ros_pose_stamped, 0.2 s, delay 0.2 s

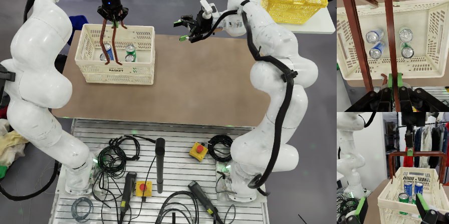R 542 -41 311, -35 94 0, 94 35 0, 87. L 536 236 345, 0 4 -100, 2 -100 -4, 10. Camera -268 -20 1130, 43 0 -90, 4 -100 2
right_pose: {position: {x: 0.5417, y: -0.0415, z: 0.3108}, orientation: {x: -0.403, y: -0.582, z: -0.401, w: 0.582}}
right_gripper: {position: 0.0874}
left_pose: {position: {x: 0.5358, y: 0.2361, z: 0.3454}, orientation: {x: -1.000, y: -0.008, z: 0.000, w: 0.018}}
left_gripper: {position: 0.0098}

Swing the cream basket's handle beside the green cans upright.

right_pose: {position: {x: 0.5417, y: -0.0414, z: 0.3109}, orientation: {x: -0.403, y: -0.582, z: -0.401, w: 0.582}}
right_gripper: {position: 0.0873}
left_pose: {position: {x: 0.5354, y: 0.2369, z: 0.3459}, orientation: {x: -1.000, y: -0.008, z: 0.006, w: 0.019}}
left_gripper: {position: 0.0303}
